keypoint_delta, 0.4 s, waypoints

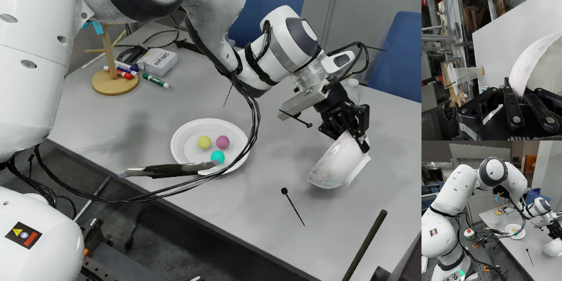R 331 586 581, 57 62 -54, -47 78 41, 10. Camera 730, 0 70 72, 100 0 0

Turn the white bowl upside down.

R497560493523404478545397459
